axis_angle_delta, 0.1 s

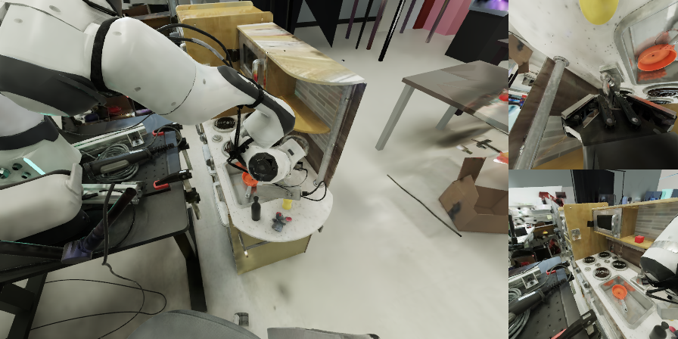R 708 -54 84, 48 60 -65, -85 51 -15, 20. Camera 431 -603 662, 19 68 -71, 96 -27 0

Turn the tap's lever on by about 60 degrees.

position: -0.4 -0.2 0.2; rotation: 0.62 0.76 -0.19 1.1; gripper: 0.0
